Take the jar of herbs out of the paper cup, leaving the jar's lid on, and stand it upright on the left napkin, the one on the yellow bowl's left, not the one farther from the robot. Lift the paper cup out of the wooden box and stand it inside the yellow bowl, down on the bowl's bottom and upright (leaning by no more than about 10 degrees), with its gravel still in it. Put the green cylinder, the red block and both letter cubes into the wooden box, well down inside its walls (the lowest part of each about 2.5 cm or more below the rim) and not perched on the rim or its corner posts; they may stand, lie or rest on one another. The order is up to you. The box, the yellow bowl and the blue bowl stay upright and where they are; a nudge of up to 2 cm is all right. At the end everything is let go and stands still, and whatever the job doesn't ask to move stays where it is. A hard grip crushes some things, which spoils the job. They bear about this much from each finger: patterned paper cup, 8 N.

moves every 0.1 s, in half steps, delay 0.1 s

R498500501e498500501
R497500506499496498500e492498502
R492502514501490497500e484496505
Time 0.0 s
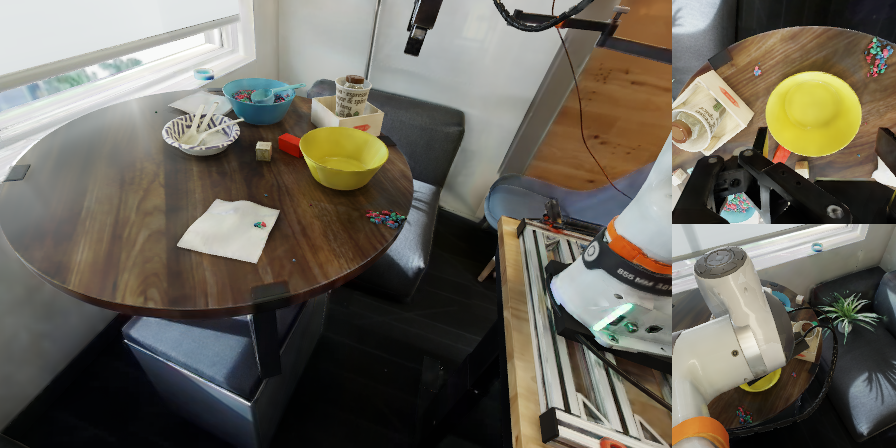C541 R532533391494599516482515403088e645452333

R488504523500482496500e475494508
R481504534499474494500e461492513
R474504550499468494500e449490516
R468504560498464492500e439490522
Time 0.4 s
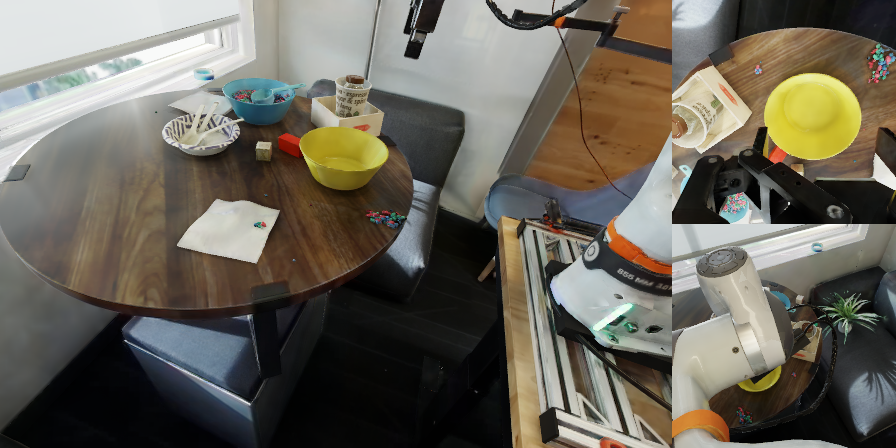C541 R531534392495599516491515402088e643452334

R463508568498460492500e428490528
R459512573495456491500e422492534
R456516579495450491500e417494540
R456520586494448490500e412496544
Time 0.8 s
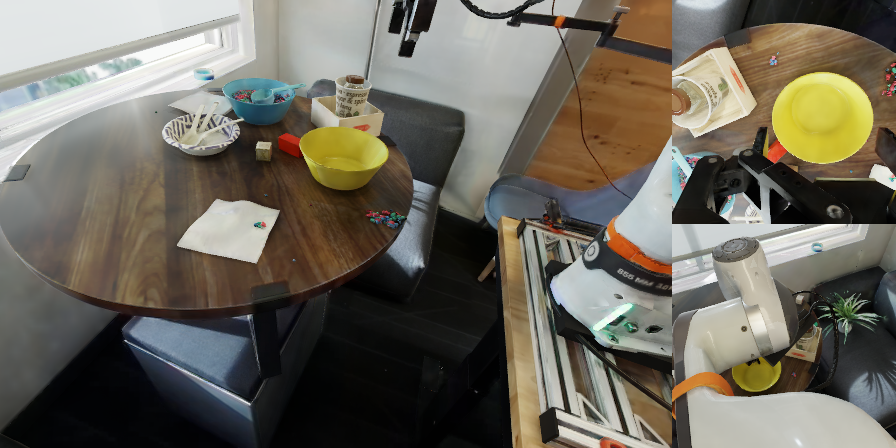C541 R528536400497599514511515402088e635451336

R455524594492444491500e409500551
R457530597493442492500e410504555
R457534601491442493500e410510560
R460538602491440493500e414514562
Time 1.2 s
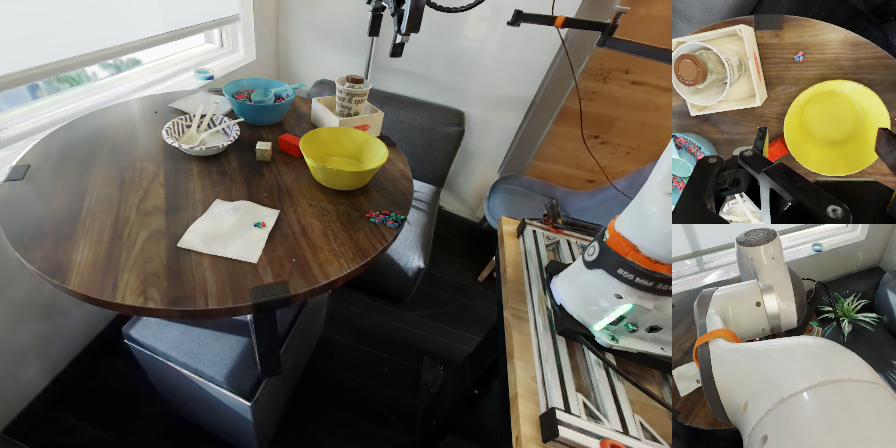C541 R524541414499599511541510410088e623451343

R463540603491440493500e416518566
R464542605493440495500e419522568
R468544604492442498500e425526570
R472546602492442498500e429530569
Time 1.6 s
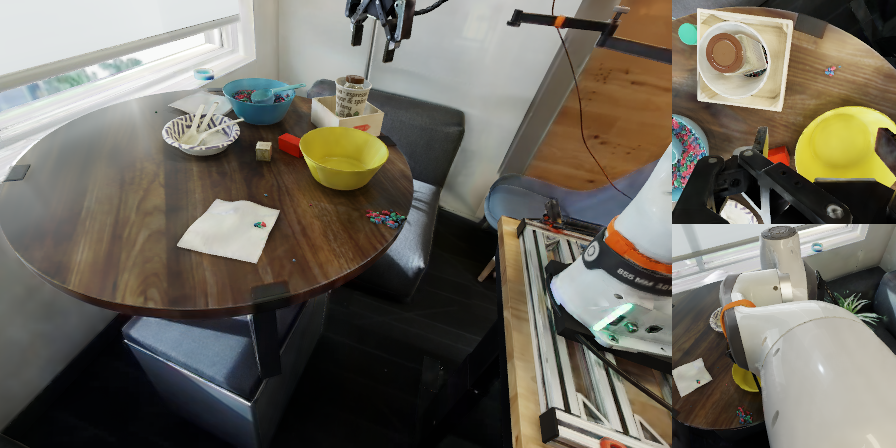C541 R521548427501600507566505425088e613453352

R477548599492444498500e436532570
R478548594493448500500e443534568
R478546585492452502500e448534565
R478542578492456502500e455534561
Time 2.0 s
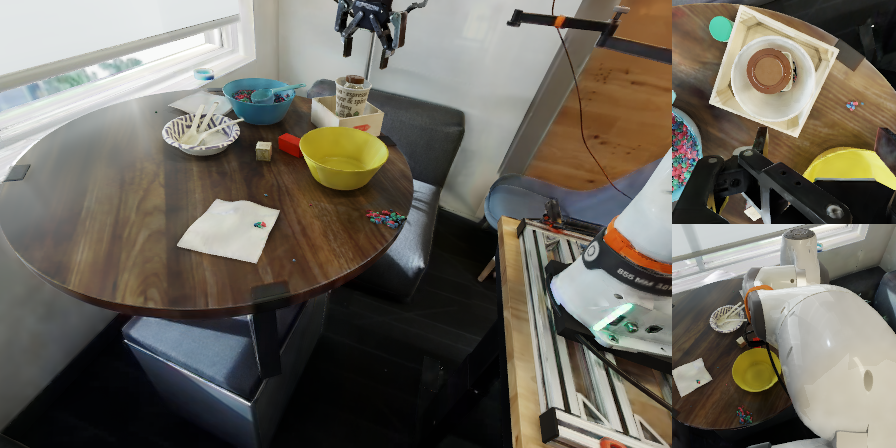C541 R520556440502600504583500445088e605457360

R481538571493458504500e461532555
R484532563493464504500e467530550
R485528553496470505500e473526541
R486520543496476505500e481522534
